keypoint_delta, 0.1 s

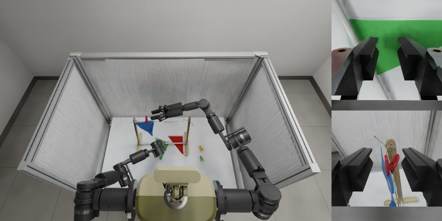R -98 1028 654, -94 35 -2, 4 17 98, 37. L -54 1506 617, 12 95 29, -39 31 -87, 24. Camera 1543, -1 83 56, 100 1 0

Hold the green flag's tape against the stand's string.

R500500500500498491500501509 L500502500498501496502498504
